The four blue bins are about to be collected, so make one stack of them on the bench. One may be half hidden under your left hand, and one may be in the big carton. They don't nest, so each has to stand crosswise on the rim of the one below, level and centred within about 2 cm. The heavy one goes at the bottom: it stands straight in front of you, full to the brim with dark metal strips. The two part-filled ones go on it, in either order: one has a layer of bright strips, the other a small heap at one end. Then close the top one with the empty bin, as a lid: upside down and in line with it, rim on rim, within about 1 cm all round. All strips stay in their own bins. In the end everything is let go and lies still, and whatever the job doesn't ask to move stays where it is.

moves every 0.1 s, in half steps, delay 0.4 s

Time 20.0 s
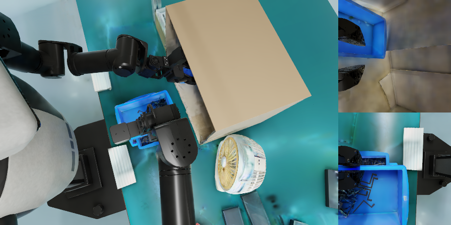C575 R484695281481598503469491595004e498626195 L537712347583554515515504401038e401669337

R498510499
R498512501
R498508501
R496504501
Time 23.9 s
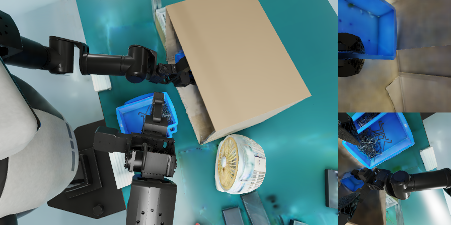C575 R490660295497573568524434571092e488618165 L544729349583554515515504401004e409667340

R501490504508508502500 L502464501
R501494502506506502500 L499478504
R499494502504504501500 L496482501498500499498
R502496501 L495486497
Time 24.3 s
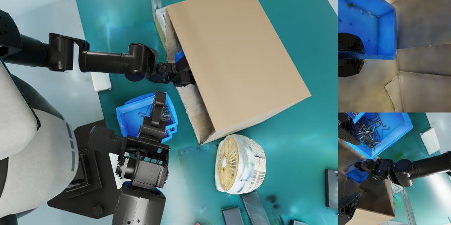C575 R491655297504565576532427560092e485620162 L544726348583554515515504401004e409667342

R499496502504502501500 L496486499
R499496502 L496490499499500498498
R500498500502502501500 L496490499
L496490499
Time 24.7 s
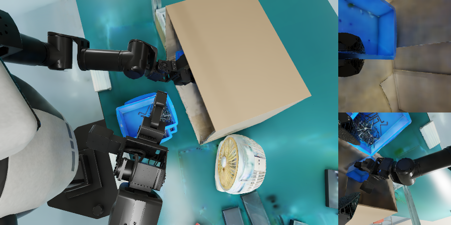C575 R491654297507562578535425556092e484622161 L544722348583554514514504401004e408667343

R499498502502504501500 L496488499498500499498
L498492501
L499498504
hold
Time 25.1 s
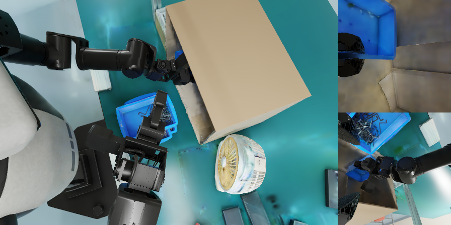C575 R491653298508560579536424554092e484622161 L544719347583554513514503401004e407667343

hold
hold
hold
hold
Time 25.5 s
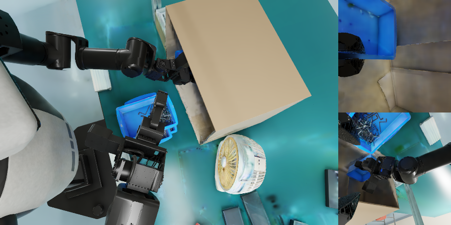C575 R491653298509560580537424553092e484622161 L544718347583554513514502401004e406667344

L487486480493506496498
L472474457486512492498
L455474453481516493498
L446480455479518492498
L454484469483512493498
L442474476481516495498
L428454475475522493498
L416440490476522496498
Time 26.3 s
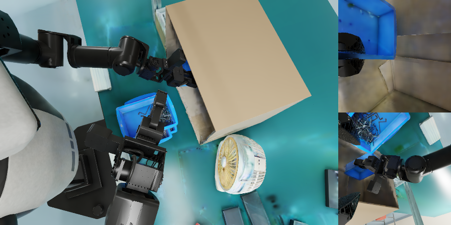C575 R491653298509560580537424553092e484622161 L538714338586550499504490401004e399666346

L413434493476522498498
L414426498478524498498
L415426500480524499498
L418424499484524500498e444452533
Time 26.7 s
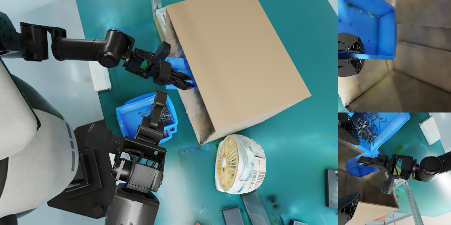C575 R491653298509560580537424553092e484622161 L525707331587544479490473404004e386663352

L421426495483524502498e451452530
L425422488485526502498
L426422484487530503498
L429422473490532506498
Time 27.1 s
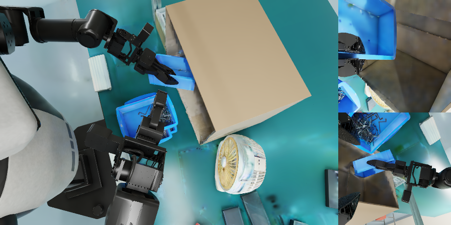C575 R491653298509560580537424553092e484622161 L508691329582537456473457414004e373653361

L433426465492534506498
L438426454494536507498
L443430450496536507498
L456440455499532504498
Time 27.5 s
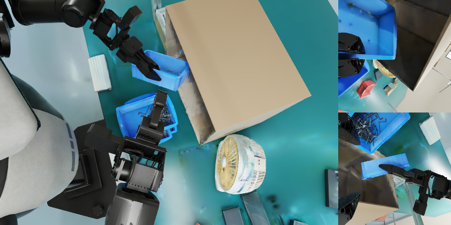C575 R491653298509560580537424553092e484622161 L493675325570532436457447427004e366643368

L467450462501526504498
L481474478501514502498
L496492493e508502502
hold
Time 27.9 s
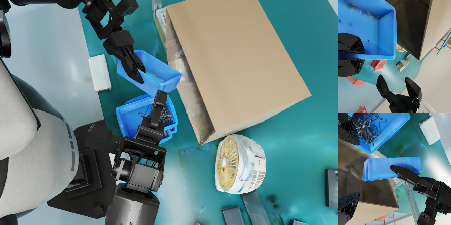C575 R491653298509560580537424553092e484622161 L480661315550531419444441442004e368634376

hold
hold
hold
R503516521502498501500
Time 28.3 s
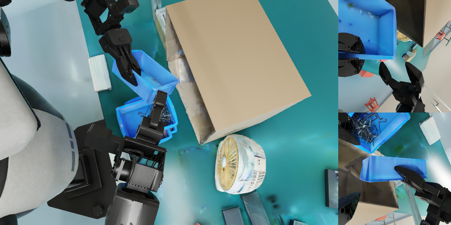C575 R491653298509560580537424553092e484622161 L477656312542532415440440447004e371630379

R506530539
R503532534
R503526528
R505522526
R504520524
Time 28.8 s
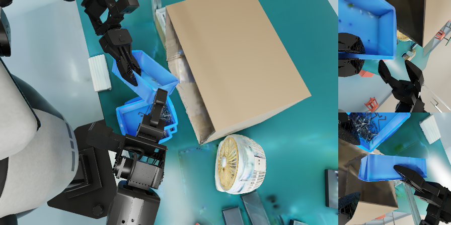C575 R492654301508559580536423553092e485624163 L477656311542532415440440447004e371630379

R503516519
R504514516
R505510512
R504508509
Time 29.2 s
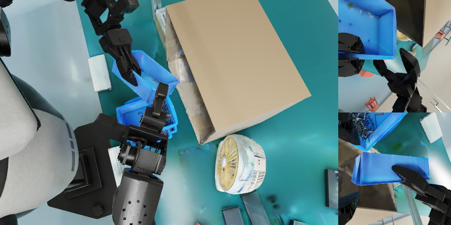C575 R492659307508559580537423553092e487628169 L477656311542532415440440447004e371631379

R504508509
R504508509
R504508507
R504506507
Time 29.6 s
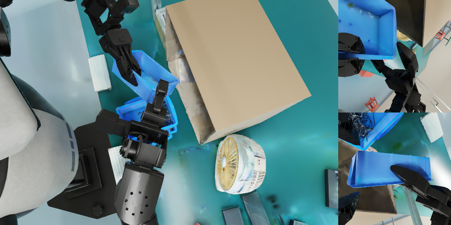C575 R492662310508559580537424553092e488630172 L477656311542532415440440447004e371631379

R505504503500500500460
R504502501500500500460
R504500499500500500460
R504500499500500500460
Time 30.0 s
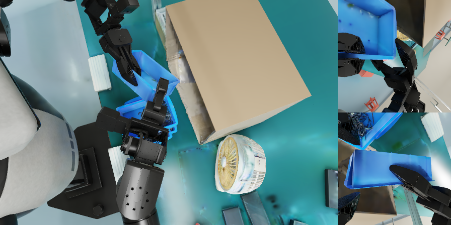C575 R492663311508559580537423553092e488631174 L477656311542532415440440447004e371631379

R504498499500500500460
R502498499500500500460
R502498499500500500460
hold
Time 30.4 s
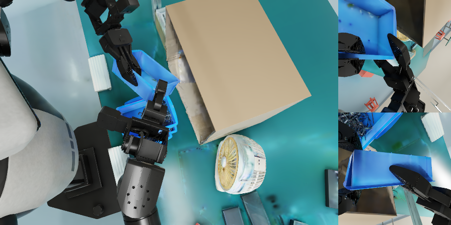C575 R492663312507559580537424553062e488631174 L477656312543532415440440447004e371631379

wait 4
L498500499500500500531
L498500499500500500531
L499502502500500500526
R498502501 L499502502500500500510
hold
